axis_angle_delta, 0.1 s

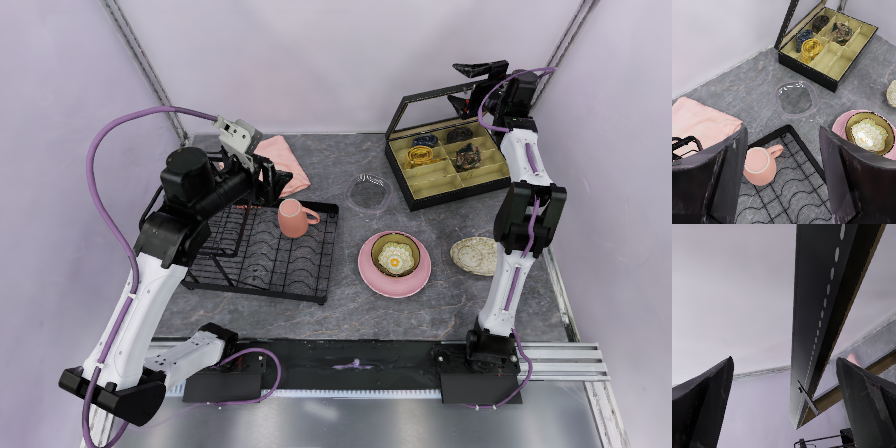R 650 -287 299, 91 37 -17, -17 -3 -99, 84. L 288 145 404, 78 -60 -19, -61 -79 0, 56. Camera -161 11 969, 50 2 -87, 1 -100 -2

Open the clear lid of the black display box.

right position: 1.9 1.5 2.2; rotation: 0.00 -0.92 -0.39 4.4
left position: 0.0 0.0 0.0; gripper: 5.7
